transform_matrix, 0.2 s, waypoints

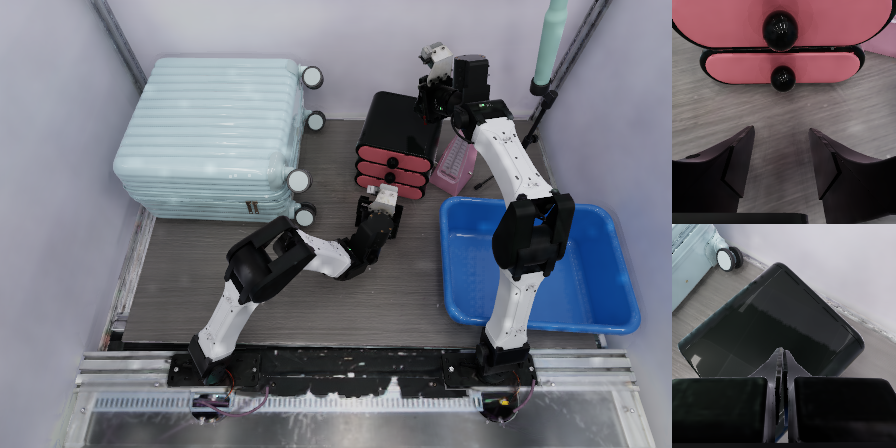R 554 -165 249, 77 44 -46, 50 -87 0, 0. L 388 -85 47, 92 -28 -26, -29 -96 -1, 56. Camera -172 15 956, 50 2 -87, 0 -100 -2
right matrix: 0.401 0.499 0.768 0.554 0.226 -0.867 0.445 -0.165 0.888 -0.005 -0.461 0.249; gripper: 0.000
left matrix: 0.247 -0.294 0.923 0.388 -0.091 -0.956 -0.280 -0.085 0.965 -0.015 -0.263 0.047; gripper: 0.056

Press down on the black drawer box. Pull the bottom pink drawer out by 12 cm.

right matrix: 0.415 0.496 0.763 0.549 0.227 -0.868 0.441 -0.165 0.881 -0.009 -0.473 0.209
left matrix: 0.241 -0.306 0.921 0.390 -0.091 -0.952 -0.292 -0.085 0.966 -0.013 -0.257 0.047; gripper: 0.055
